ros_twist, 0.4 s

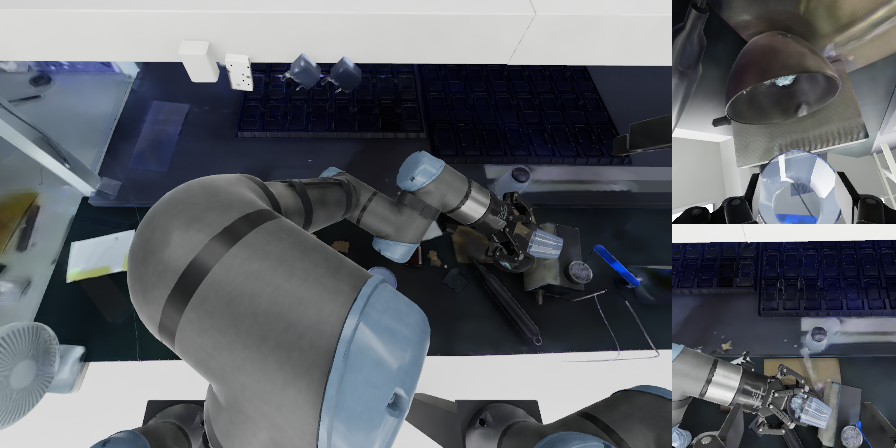R 376 -356 399, 46 1 -89, 2 -100 -1, 88. L 372 -387 98, -25 -85 -45, 90 -38 22, 60. Camera 138 19 691, 42 -1 -91, 0 -100 1

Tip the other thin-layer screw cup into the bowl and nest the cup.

right_twist: {linear: {x: 0.000, y: 0.000, z: 0.000}, angular: {x: 0.00, y: 0.00, z: 0.00}}
right_gripper: {position: 0.088}
left_twist: {linear: {x: -0.009, y: 0.017, z: 0.039}, angular: {x: 0.29, y: -0.51, z: 0.24}}
left_gripper: {position: 0.030}
